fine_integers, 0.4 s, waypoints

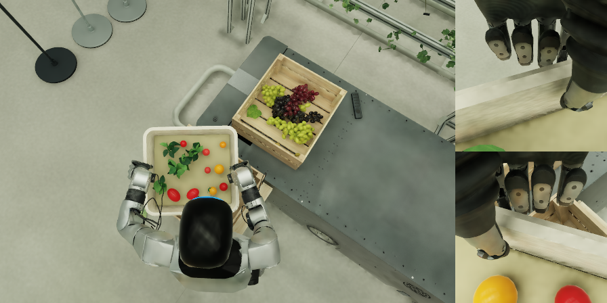R 312 -66 254, 39 65 -65, 36 -76 -54, 24, tips -21 74 140, -21 114 144, -20 81 88, -31 83 81, -48 89 76. L 309 274 263, 45 -46 -77, 21 89 -41, 19, tips 8 77 140, 6 110 140, 11 85 89, 24 88 82, 39 94 78. Camera 19 -35 1418, 29 0 -96, 2 -100 1
31181,-6601,25422,-23657,-2813,-6698,2402,-2104,7351,13985,-2136,11440,14379,-1988,8056,8822,-3099,8259,8051,-4810,8895,7636,30919,27418,26327,1358,25555,-6279,1872,760,7708,13967,585,11015,13984,1076,8455,8945,2402,8765,8238,3939,9438,7846

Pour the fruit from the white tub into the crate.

35798,-7745,29458,-22361,-4233,-10862,0,-2083,7279,14009,-2136,11441,14380,-1987,8056,8822,-3099,8259,8051,-4810,8895,7637,35649,26328,30237,2272,22215,-5467,0,757,7694,13973,584,11025,13989,1076,8455,8945,2402,8765,8237,3938,9438,7846
